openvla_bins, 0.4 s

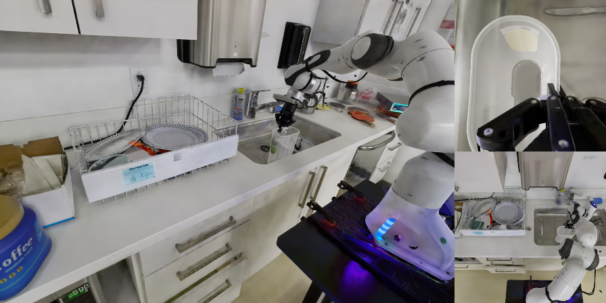R 288 -116 1213, -37 91 18, -60 -39 70, 4. Camera 669, 9 -86 -50

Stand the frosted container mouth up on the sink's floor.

128 129 128 128 128 128 0
